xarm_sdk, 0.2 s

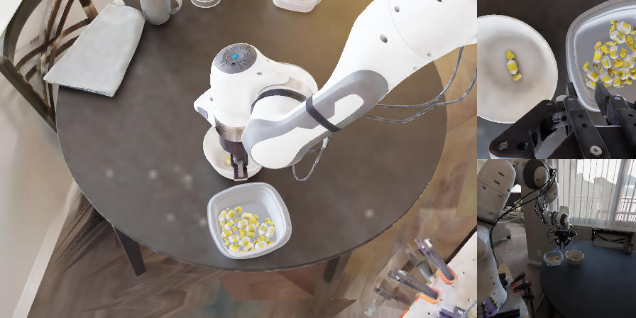R 568 188 139, -3 -1 -100, -77 64 2, 26. Camera 163 580 1082, 38 -37 -85, -69 -72 0
arm.set_servo_cartesian([567.8, 188.0, 138.8, 178.9, -1.7, -130.0])
arm.set_gripper_position(257)

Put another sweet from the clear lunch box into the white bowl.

arm.set_servo_cartesian([541.9, 218.5, 150.5, 179.7, -0.3, -135.9])
